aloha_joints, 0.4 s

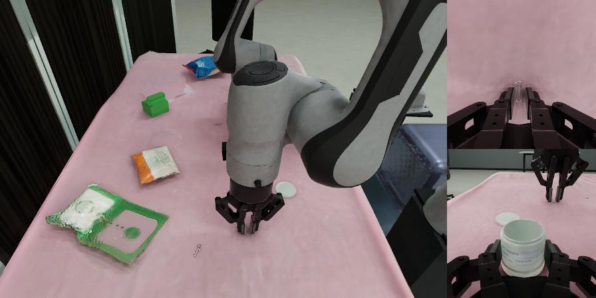R joints 6 39 7 -126 84 111 152, 414 69 25, -19 94 -29, 98 19 -1, 47. L joints -9 17 13 -145 -11 161 50, 454 302 20, 0 1 -100, -99 -15 0, 15. Camera 481 653 507, 5 -77 -64, -100 -6 0
[-0.158, 0.302, 0.234, -2.526, -0.187, 2.816, 0.878, 0.18, 0.100, 0.686, 0.124, -2.193, 1.473, 1.929, 2.647, 0.55]

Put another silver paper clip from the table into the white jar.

[-0.143, 0.307, 0.214, -2.516, -0.198, 2.806, 0.883, 0.00, 0.100, 0.686, 0.124, -2.193, 1.473, 1.929, 2.647, 0.08]
